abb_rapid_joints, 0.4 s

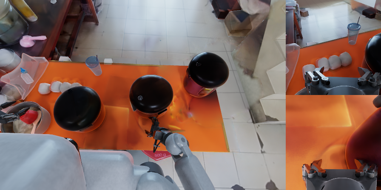R joints 51 -40 -116 140 -6 -16 -44, 256 -221 52, 41 41 -81, 91 -22 35, 88. L joints 134 -48 -113 -122 -51 35 49, 298 459 267, 76 -29 -59, -37 -93 -2, 89. Camera 107 -175 931, 38 -1 -92, 3 -100 2
T_ROB_R: MoveAbsJ [51.3,-40.4,-116.3,139.8,-6.0,-16.4,-44.4], vmax, fine, tool0;
T_ROB_R: g_MoveTo 87.6;
T_ROB_L: MoveAbsJ [134.2,-48.0,-113.5,-122.2,-51.2,34.8,48.9], vmax, fine, tool0;
T_ROB_L: g_MoveTo 89.4;

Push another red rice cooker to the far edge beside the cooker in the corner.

T_ROB_R: MoveAbsJ [56.6,-37.1,-117.3,138.0,-6.3,-18.4,-42.9], vmax, fine, tool0;
T_ROB_R: g_MoveTo 89.4;
